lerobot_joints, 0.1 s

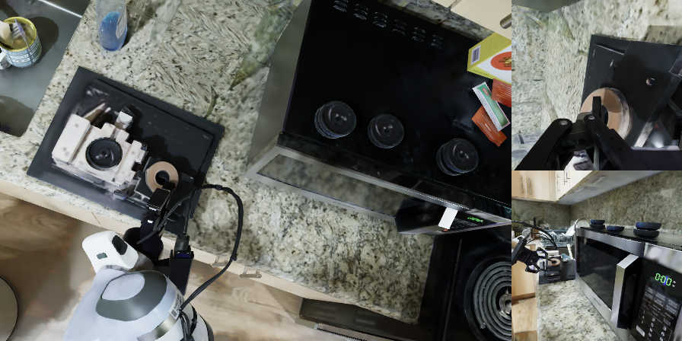R joints 27 15 -2 -131 -103 136 41, 604 149 74, 77 -39 -51, -53 5 -85, 57. Camera 452 208 1006, 21 -25 -95, -5 -97 24
{"j1.pos": 26.7, "j2.pos": 14.8, "j3.pos": -1.8, "j4.pos": -130.7, "j5.pos": -102.9, "j6.pos": 136.2, "j7.pos": 40.7, "grip.pos": 66}

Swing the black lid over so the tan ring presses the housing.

{"j1.pos": 26.0, "j2.pos": 9.9, "j3.pos": -2.3, "j4.pos": -131.0, "j5.pos": -98.5, "j6.pos": 138.5, "j7.pos": 19.7, "grip.pos": 65}
